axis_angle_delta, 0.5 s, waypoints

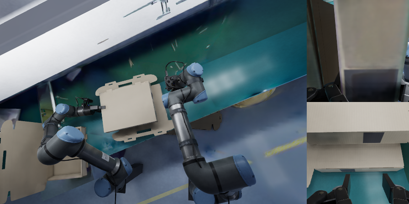R 615 -90 235, -14 53 -84, 97 25 0, 49. L 518 361 149, 13 -99 0, -1 0 100, 69. Camera 306 -204 1323, 21 18 -96, 5 -98 -18

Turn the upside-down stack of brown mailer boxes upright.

right position: 0.0 0.0 0.0; gripper: 5.0
left position: -0.7 1.7 7.9; rotation: 0.13 -0.99 -0.02 31.7; gripper: 2.8
